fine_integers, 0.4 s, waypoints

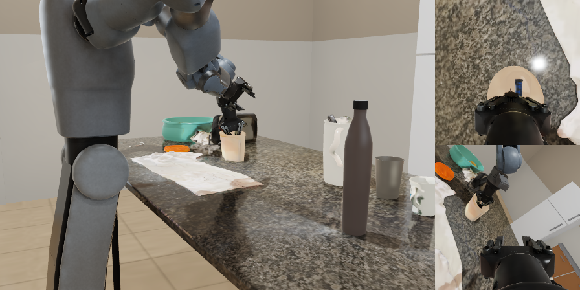R 438 -109 228, 78 52 -34, 56 -36 74, 44. L 547 156 25, 16 -10 -98, -96 21 -17, 2. Camera -231 -1257 331, 44 88 -17, 90 -44 0
43838,-10865,22848,17825,16502,16822,4403,54654,15637,2500,-19184,23973,-2736,175

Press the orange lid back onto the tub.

43860,-10913,22794,17817,16508,16827,4482,54745,15369,2300,-19140,23997,-2776,812
